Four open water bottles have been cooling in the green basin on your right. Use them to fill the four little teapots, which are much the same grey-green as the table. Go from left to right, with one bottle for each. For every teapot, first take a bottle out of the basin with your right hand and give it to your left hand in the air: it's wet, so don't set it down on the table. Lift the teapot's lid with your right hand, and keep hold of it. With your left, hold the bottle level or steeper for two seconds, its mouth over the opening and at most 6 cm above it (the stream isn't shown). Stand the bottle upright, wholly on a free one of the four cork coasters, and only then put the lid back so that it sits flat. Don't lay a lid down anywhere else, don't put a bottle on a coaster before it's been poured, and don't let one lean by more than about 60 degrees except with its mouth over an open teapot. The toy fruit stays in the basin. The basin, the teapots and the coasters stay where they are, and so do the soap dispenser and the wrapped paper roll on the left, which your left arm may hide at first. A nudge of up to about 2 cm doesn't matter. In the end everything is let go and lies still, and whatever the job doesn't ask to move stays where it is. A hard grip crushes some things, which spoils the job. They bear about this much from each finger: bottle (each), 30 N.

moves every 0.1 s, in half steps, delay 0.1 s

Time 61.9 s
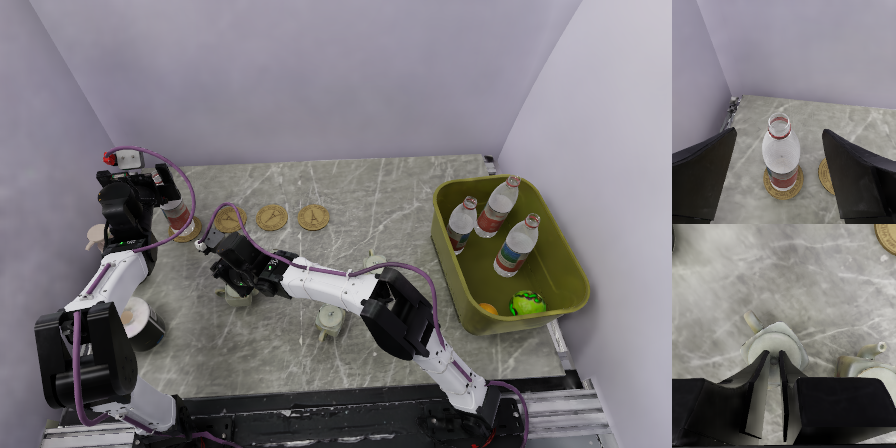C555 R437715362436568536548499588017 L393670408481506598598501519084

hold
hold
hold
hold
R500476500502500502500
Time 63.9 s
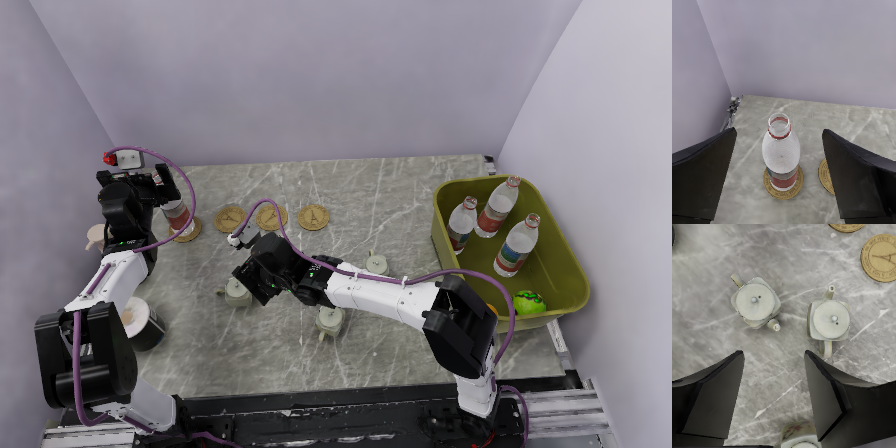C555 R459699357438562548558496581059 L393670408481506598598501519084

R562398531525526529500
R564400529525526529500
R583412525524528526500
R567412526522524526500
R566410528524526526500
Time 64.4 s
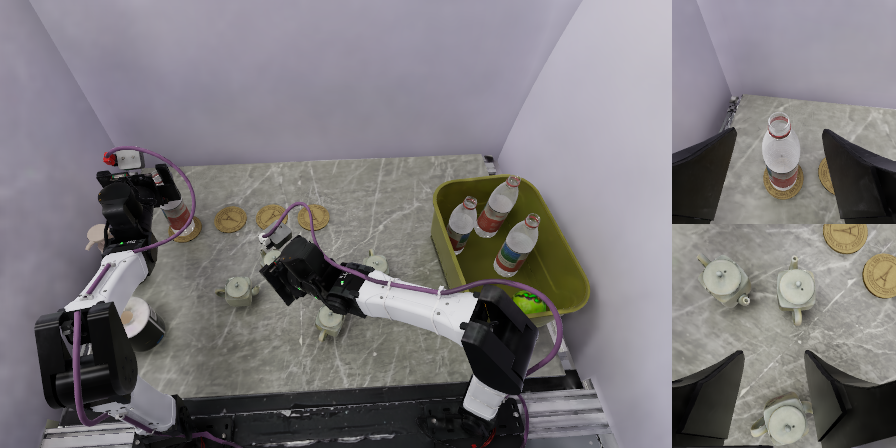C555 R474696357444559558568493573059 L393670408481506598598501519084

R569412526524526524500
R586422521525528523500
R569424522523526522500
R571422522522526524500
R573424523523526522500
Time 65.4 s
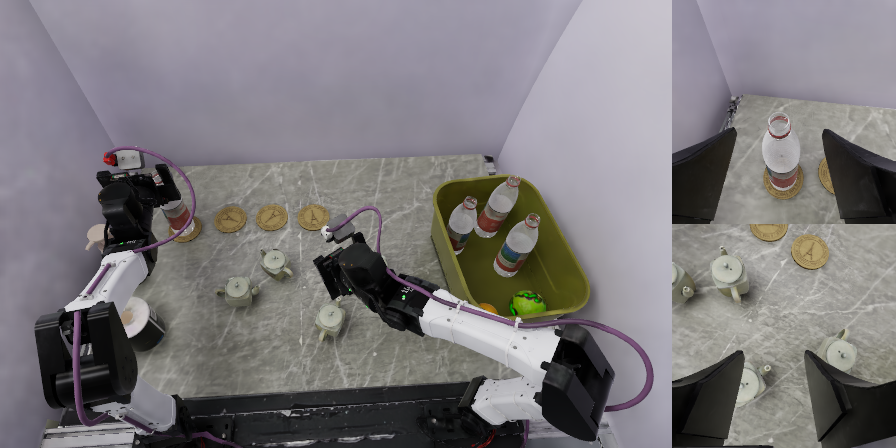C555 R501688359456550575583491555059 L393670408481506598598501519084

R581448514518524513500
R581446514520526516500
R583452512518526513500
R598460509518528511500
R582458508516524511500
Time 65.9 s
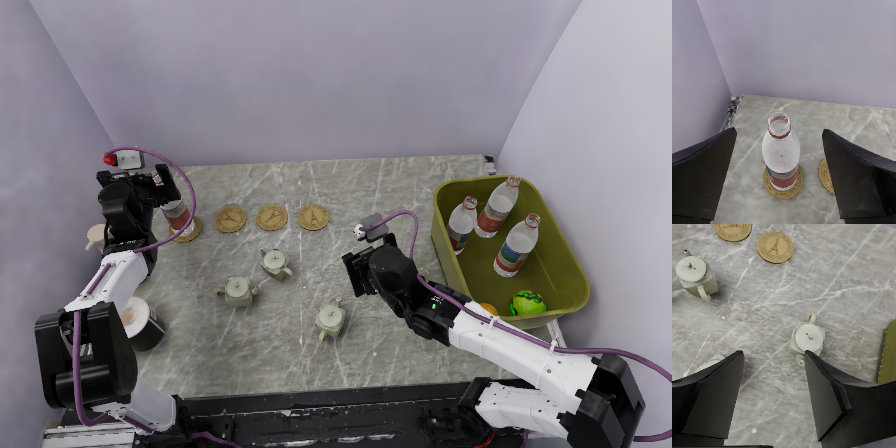C555 R516685359465546582590491543059 L393670408481506598598501519084

R582454508518524511500
R584458506518524511500
R598466507517528509500
R582466506517522509500
R580462506517522507500
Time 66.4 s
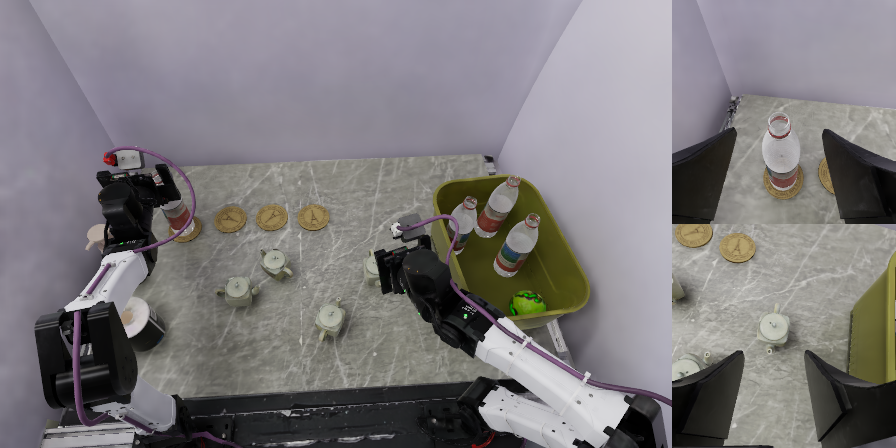C555 R532682359476542588595492530059 L393670408481506598598501519084

R583466504517522507500
R595468502517522505500
R575468501517516505500
R571466500517514505500
R569470500516514503500
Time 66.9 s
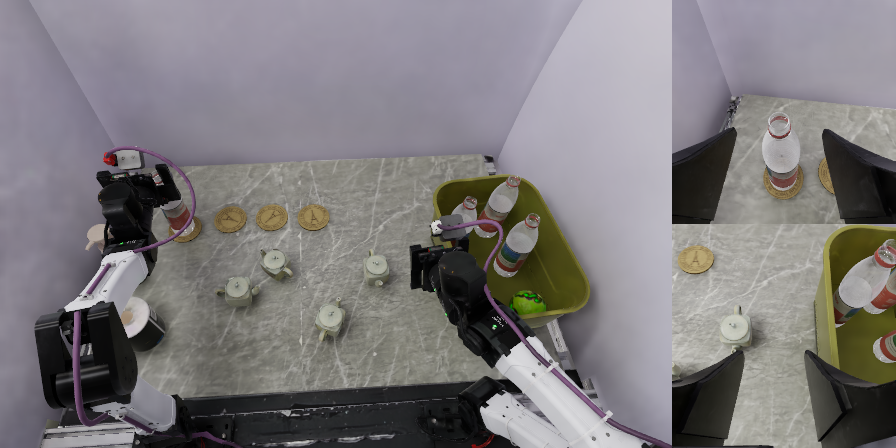C555 R549679359489537592599494514059 L393670408481506598598501519084

R583470500518516503500
R569474502516512503500
R565472501516510503500
R565468501516510501500
R579468501518512501500
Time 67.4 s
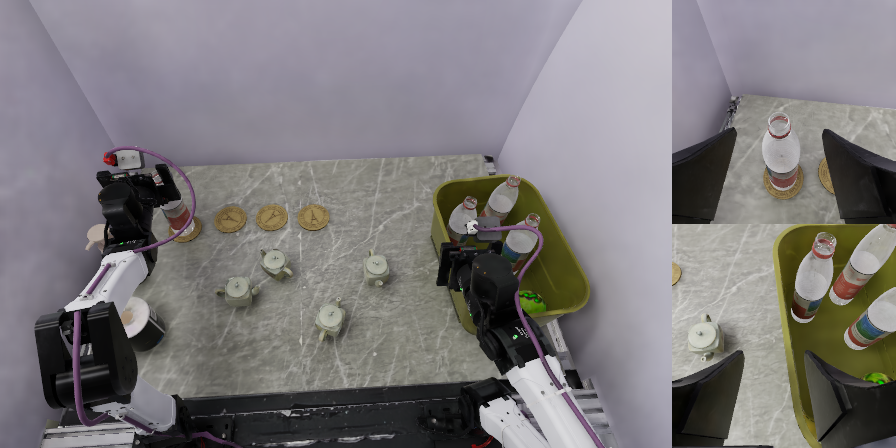C555 R564678359501535594600495501059 L393670408481506598598501519084

R563466501518510499500
R559466500520508499500
R560466502521506497500
R577462501521510497500
R564460503521508496500
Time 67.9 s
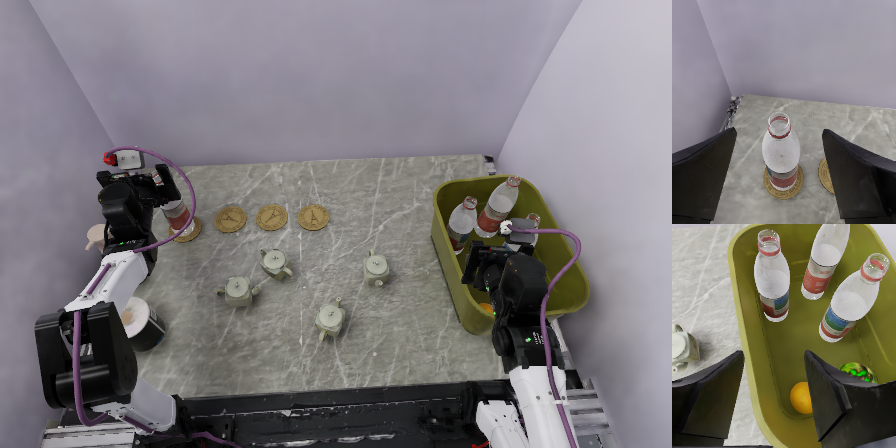C555 R580677357513534593599498487059 L393670408481506598598501519084

R556454508523504494500
R557452512525504494500
R575448513526508492500
R565450513524508490500
R549452531524502488500
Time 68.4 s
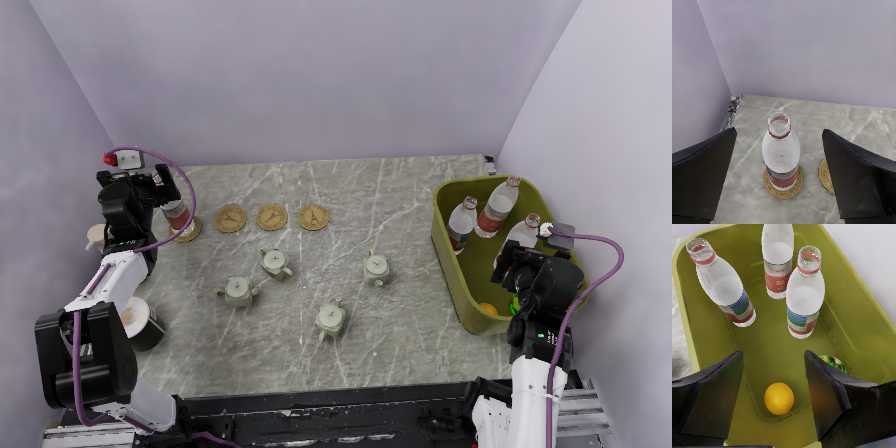C555 R596678356525534591596501473059 L393670408481506598598501519084

R541452546525498486500
R544452552527498484500
R547452547525502484500
R538442537527502482500
R526440535528500480500
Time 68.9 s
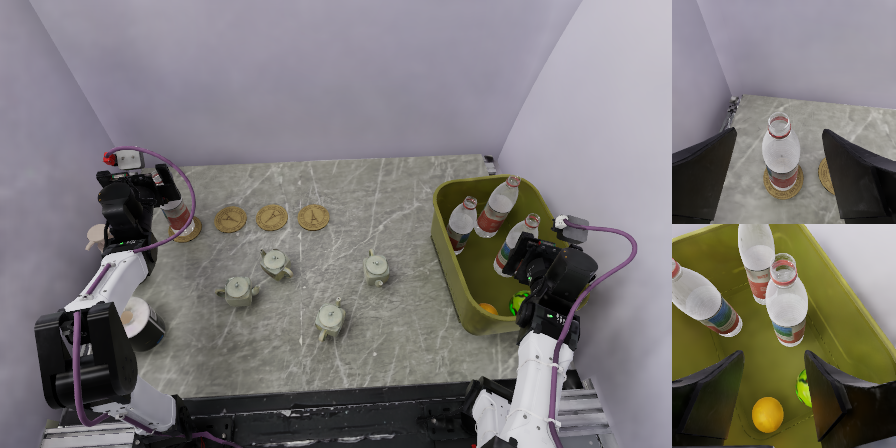C555 R603681362526536589595504470059 L393670408481506598598501519084

R521438532528498480500
R517438531525498482500
R515444529523498482500
R513444529523498484500
R515440529525500482500
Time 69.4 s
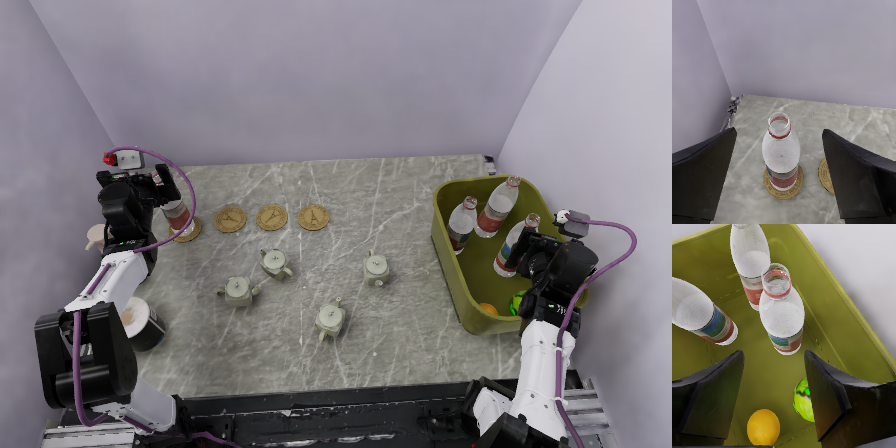C555 R606683366527536590595504470059 L393670408481506598598501519084

R516438527525500482500
R512436522525500482500
R507436517523500482500
R506434513523500484500
R506436513523500484500
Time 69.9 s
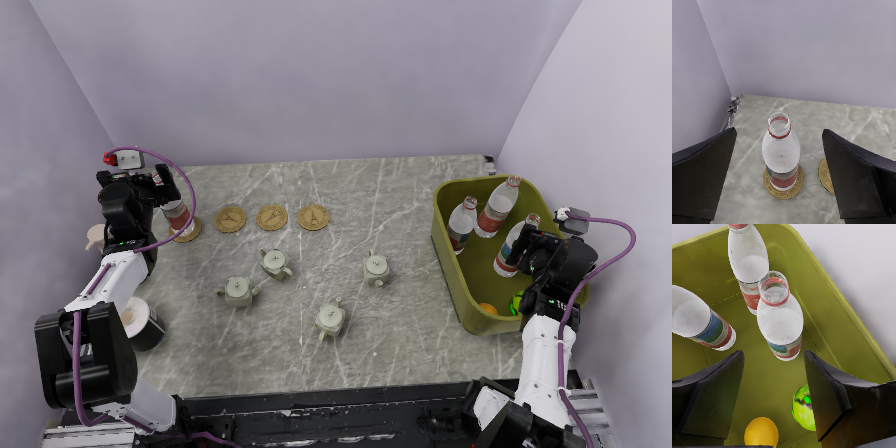C555 R607683368527535590595504470059 L393670408481506598598501519084

R506436511523500484500
R506436511523500484500
R507440509521500485500
R505448509518500487500
R505464507514500490500
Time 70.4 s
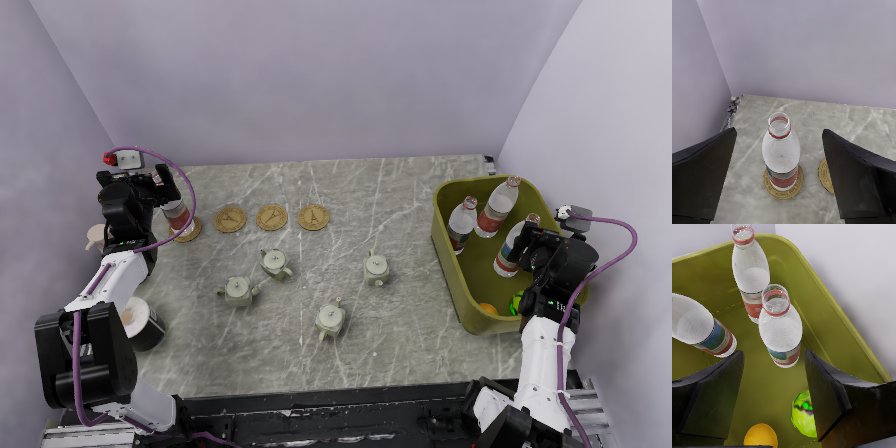C555 R607679369528529592596502471059 L393670408481506598598501519084

R503478505507500493500
R504492503
hold
hold
hold
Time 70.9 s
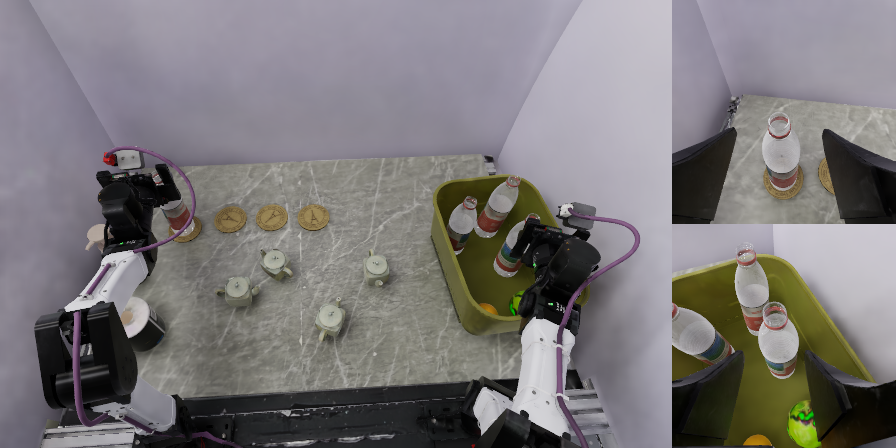C555 R608675370529523593596499471059 L393670408481506598598501519084

hold
R505508519
R510514536
R516520558
R523520567
R523520567
R522514561
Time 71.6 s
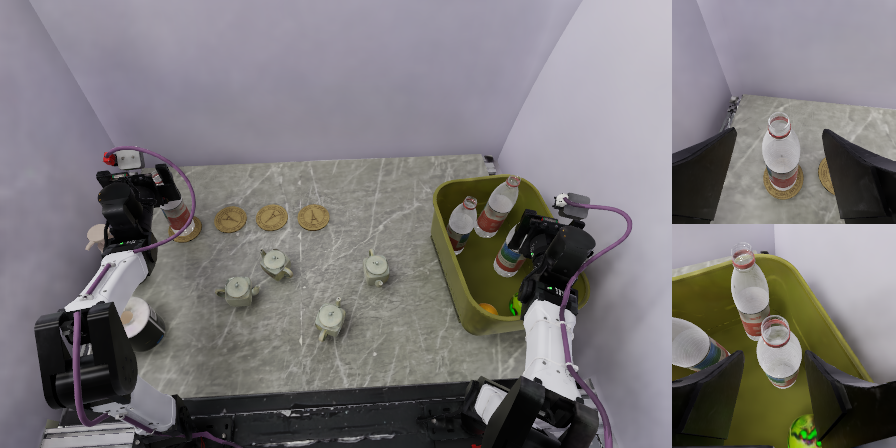C555 R610680378528527592596499471059 L393670408481506598598501519084

R517498552509502497500
R515496543508502499500
R510496526506502499495
R505496515506500501495
R501494506504500501490
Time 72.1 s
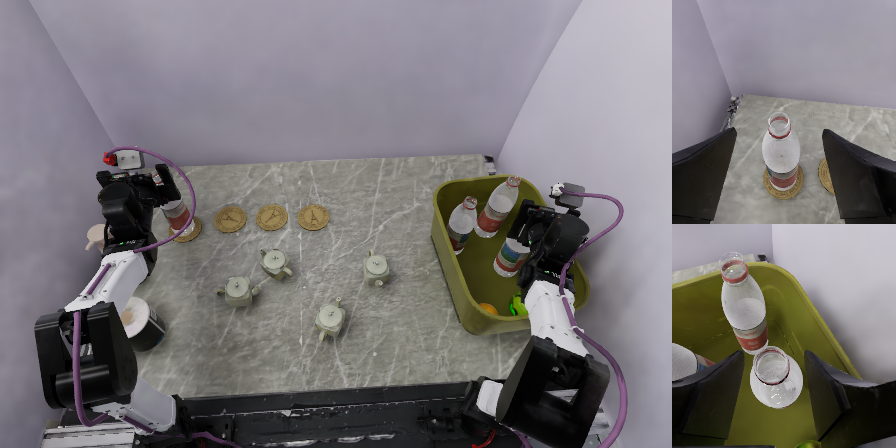C555 R613683386528526592596499471057 L393670408481506598598501519084

R501496504502500500490
R500500502502500502490
R500502502502500502490
R500504502500500502490
R500504502500500502490
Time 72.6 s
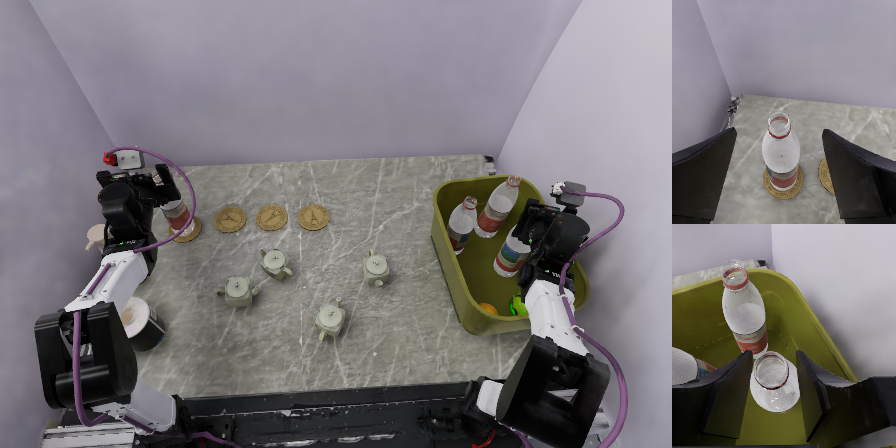C555 R613681387529524593596498471041 L393670408481506598598501519084

R498506500499500504490
R498504500500500502490
R498502500500500502490
R498502500500500502491
R498502500500500502491
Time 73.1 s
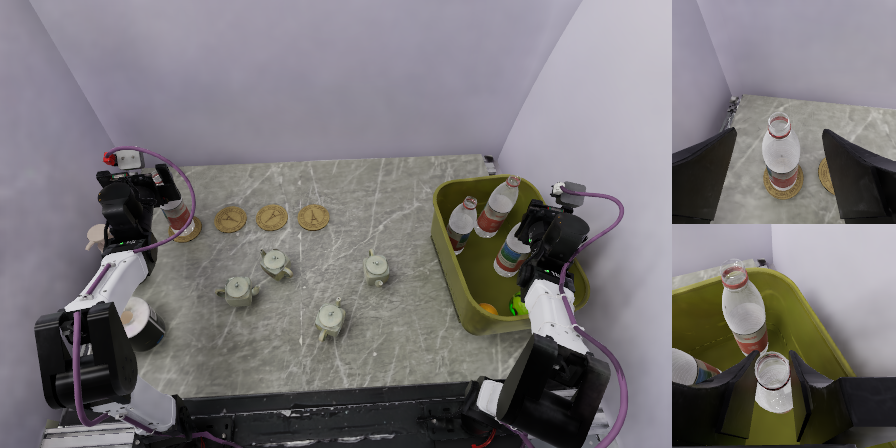C555 R613682387529524593596499471029 L393670408481506598598501519084

R498502500500500502495
R498502500500500502495
R497478493504500499495
R494454489511500496505
R491426482509496495500
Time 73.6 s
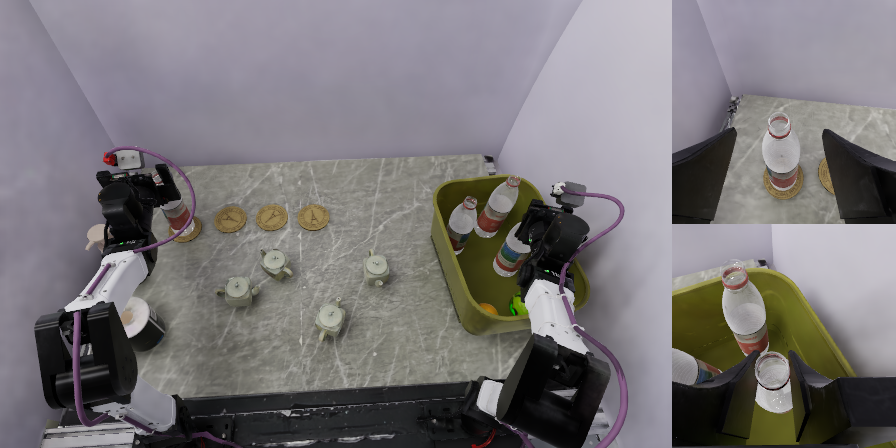C555 R613682387529524593596500471028 L393670408481506598598501519084

R488400476509492495500
R490388476507490495500
R491392472503488496500
R491412470496488499500
R492424466490488500500
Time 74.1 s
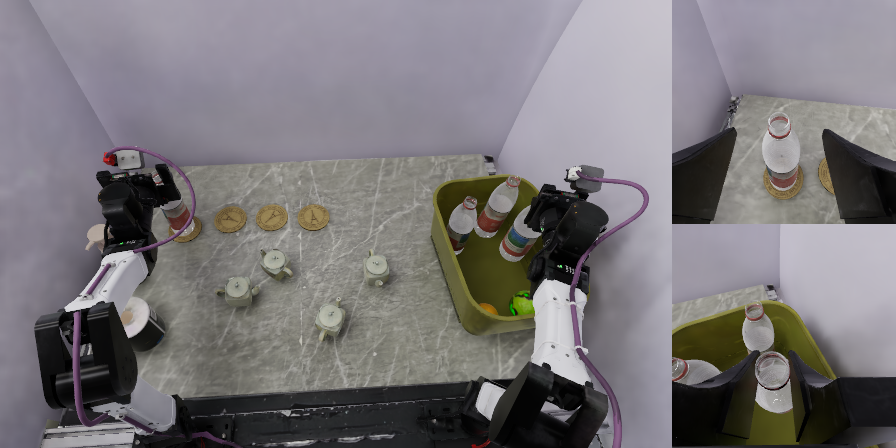C555 R611662385525516595597500474028 L393670408481506598598501519084

R491454472490490500500
R489452470490490500500
R487446467488488500500
R490426466490488498500
R493438472492490497500
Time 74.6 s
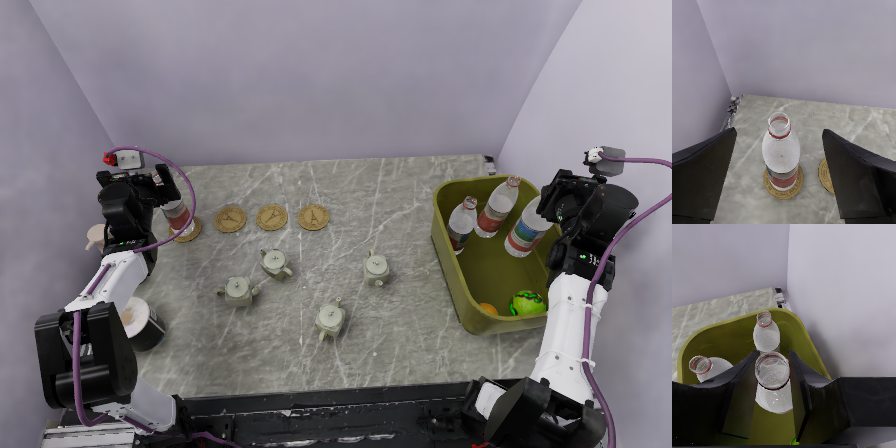C555 R610648381520519596598501479028 L393670408481506598598501519084

R490452474490488498500
R488464476486486502500
R489448472486486502500
R490458476490488498500
R468464474490484498500
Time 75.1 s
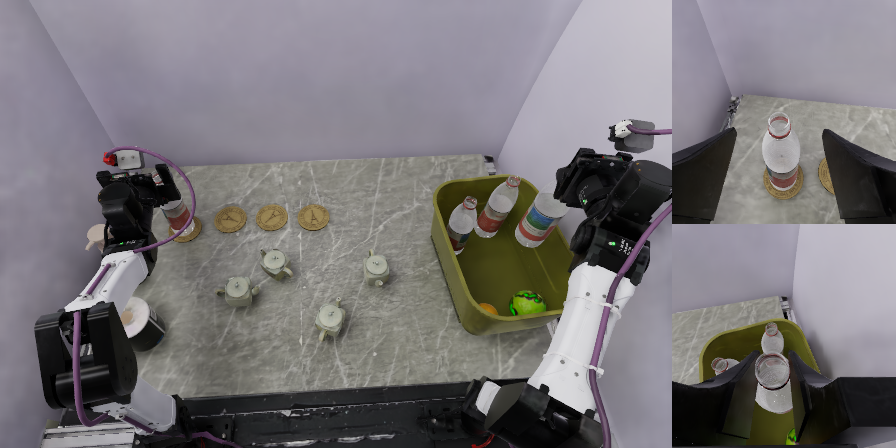C555 R608632378515519597599501485028 L393670408481506598598501519084

R451476477488478500500
R439466477488474500500
R422472482492472499500
R403492487492468499500
R392514491490466500500
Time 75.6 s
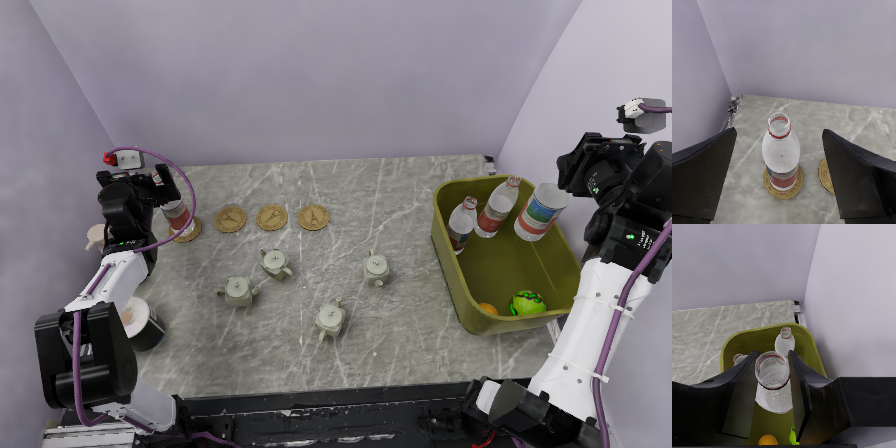C555 R600622376505520598600501495028 L393670408481506598598501519084

R425514489492476499500
R429508486497478495500
R427506485499480496500
R409508488501474496500
R433512490499482496500
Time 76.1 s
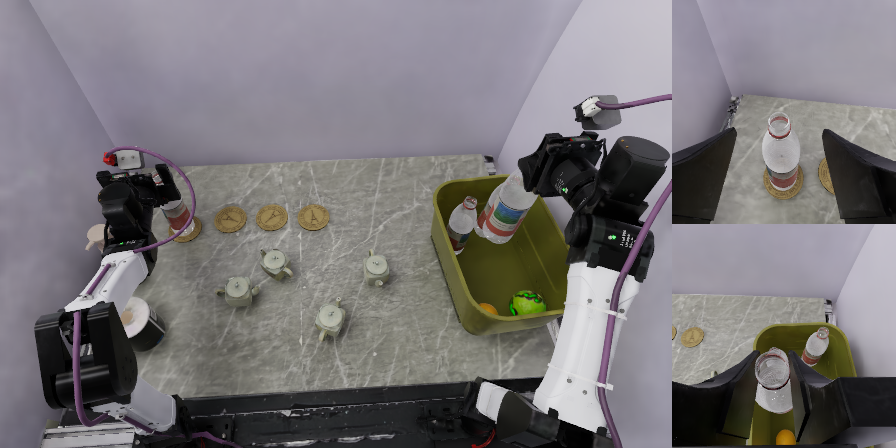C555 R583623376487522597599502513028 L393670408481506598598501519084

R440520494497484495500 L514498492500506500500
R441520498497486495500 L527496484500512500500
R423524501496480497500 L541494477500516500500
R443518498498486498500 L534492481500514500500
R445514499500488498500 L551490476500522500500
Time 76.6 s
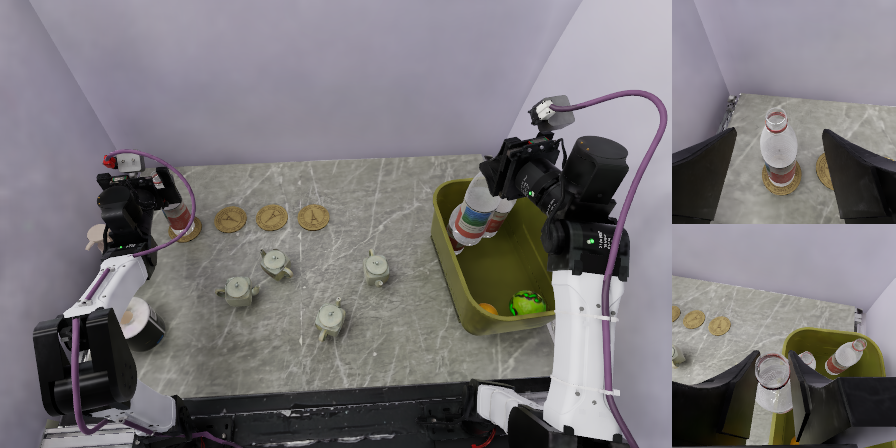C555 R566625375471524593596501529028 L395669406483505598599500517084

R441508498503488496500 L568496471498528500500
R421508499503482496500 L586500460496536501500
R443506500502486498500 L570500470496530501500
R447508503502488498500 L573498468496532501500
R444514509502488498500 L575504466494534501500
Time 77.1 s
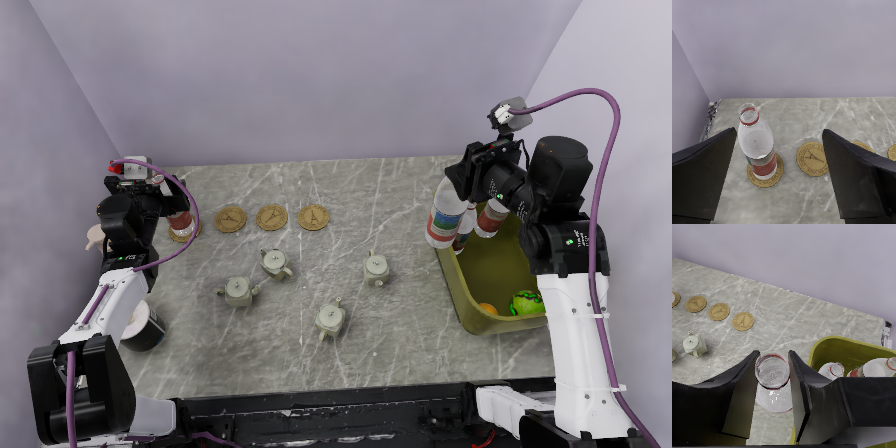C555 R552626374460524588591501541028 L405664400497502600600500503084

R421518511500482498500 L588510458492538501500
R439518510500486498500 L573510468492532501500
R445516515500488498500 L573506466494532501500
R441514512502488498500 L575508464493534503500
R421512511502482498500 L587514456491538503500
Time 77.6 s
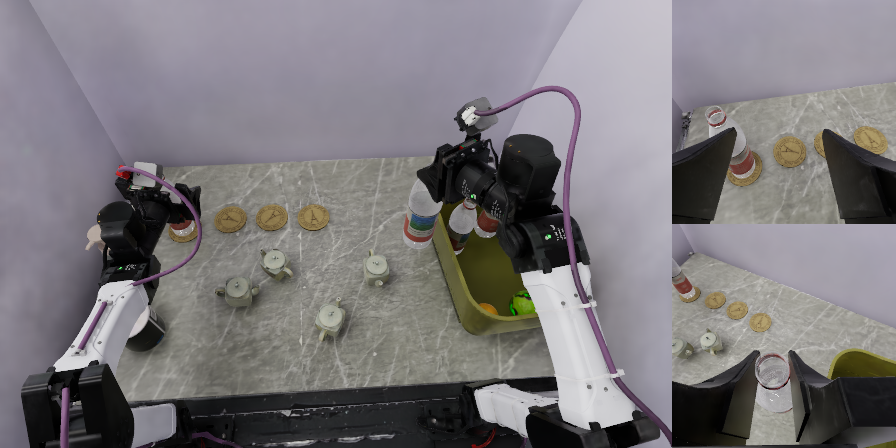C555 R538627374450524583586501551028 L417662393514502599599500486084

R439512510502486498500 L571512466493530503500
R441510512502486498500 L569508463493532503500
R439504510504486499500 L572512462493532503500
R420500506506480499500 L585514456491538503500
R438496506506484501500 L569516465491530503500
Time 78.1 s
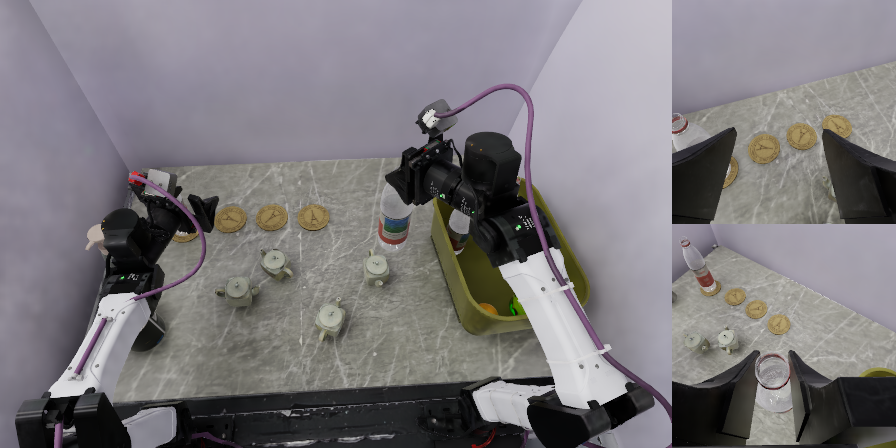C555 R524631375440526575578501562028 L429659386532502595595500468084

R440488508508486501500 L569512463493532505500
R436482507510484502500 L570514461491532505500
R416480504510478504500 L583512453491538505500
R436484505510484504500 L565514463493530503500
R436490505508484501500 L565512463493530503500
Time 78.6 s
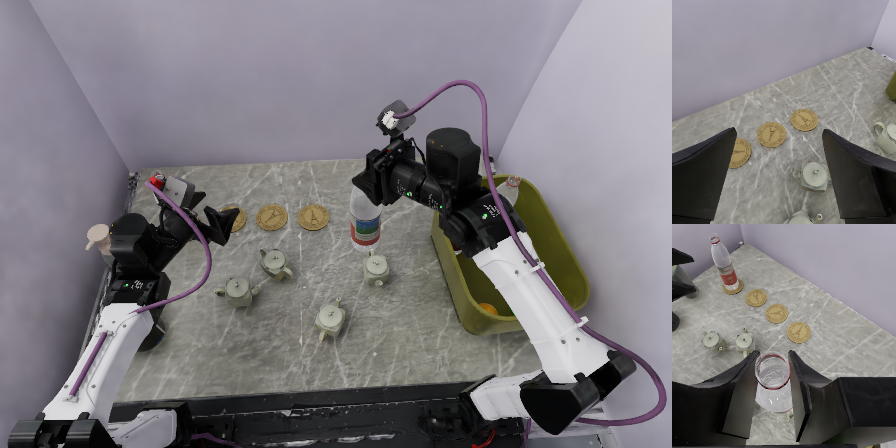C555 R509633375431526567570501572028 L443657379549502587587501451084

R432488505508482501500 L568512461493532505500
R415484501510476504500 L581512453491536505500
R435486503510480504500 L563512464493530505500
R439490502508480501500 L559506466495528505500
R443484498508482501500 L554502471495526503500
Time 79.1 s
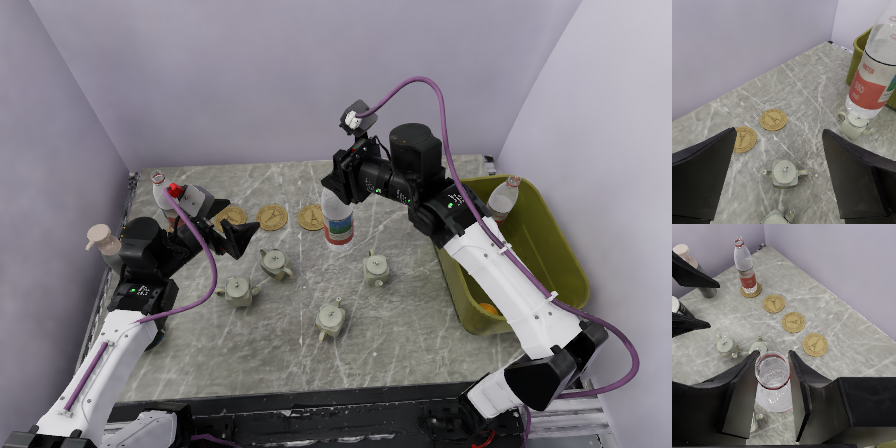C555 R495635376424527559562502579028 L454656371563503577577500436084

R440478498510480504500 L558500467495526503500
R442486494508480501500 L554494469497526504500
R454492496508482501500 L545490475499522504500
R472488497508488501500 L529488485502516502500
R476486496508488501500 L526490488502512502500
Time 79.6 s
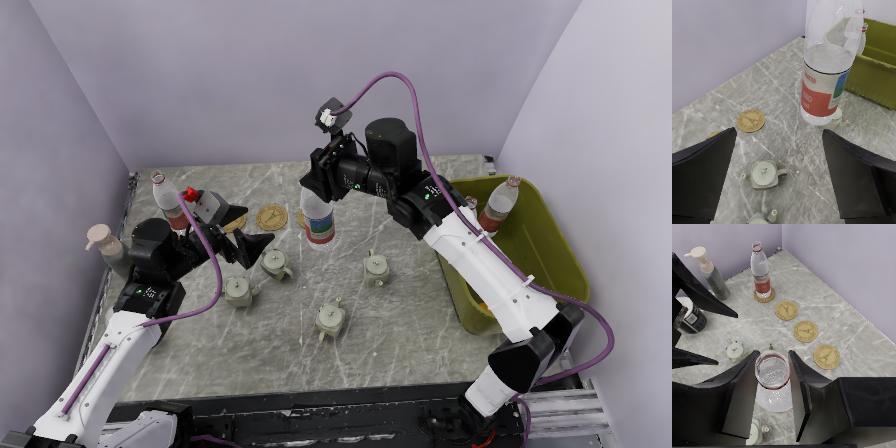C555 R485635377419526552555503583028 L463657366573505568568499427084

R478482496510490502500 L522492490500512502500
R476482496510488502500 L526490488502512502500
R474488496508488501500 L524490488502512502500
R476490498508488499500 L524488488502512502500
R476490498508490499500 L524488488502512502500
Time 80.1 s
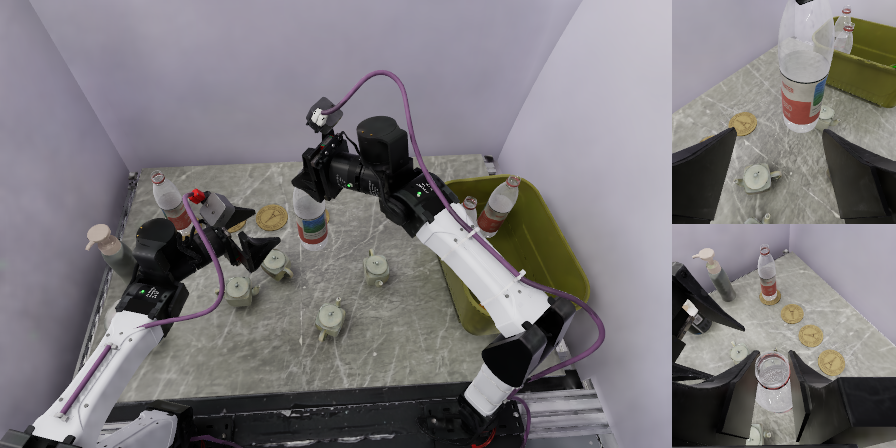C555 R482634377417526550552503585028 L466657364576505565565499424084

R480488497508490499500 L520488491502510502500
R489490494508492499500 L515490495502508502500
R495490495508494499500 L511492498502506502500
R497490495508494499500 L508492499500506502500
R497490495508494499500 L508492499502506502500
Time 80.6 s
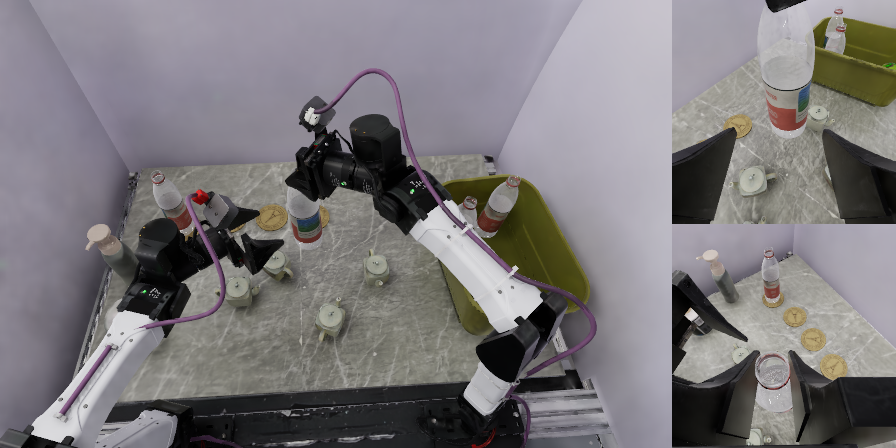C555 R479634377416525548550503586028 L468656363578505563563499422084

R499490496508494499500 L508492499502506502500
R499490496506496501500 L508494499
R498492498506496501500 L506502501
R498492498 L504508503
R500492498 L501512504
